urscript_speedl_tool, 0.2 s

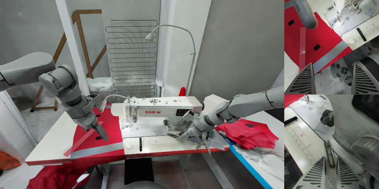R 247 610 510, -38 87 32, 63 0 78, 36. L -228 468 402, 9 98 19, 90 0 -43, 119. Base. Camera 630, 0 50 87, 100 -1 0

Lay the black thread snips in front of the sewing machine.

speedl(in_tool([-0.002, 0.004, 0.007, 0.00, 0.00, 0.00]), a=5) # right
rq_move(228) # right
speedl(in_tool([0.000, 0.000, 0.000, 0.00, 0.00, 0.00]), a=5) # left
rq_move(2) # left
set_base([0.000, 0.000, 0.00])
